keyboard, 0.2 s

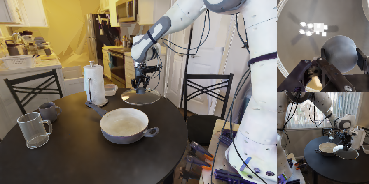R 14 372 852, 2 100 0, -84 2 -54, 55. Camera 527, 0 41 91, 100 1 0

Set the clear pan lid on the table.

> d9 f1 w25 e2 x40
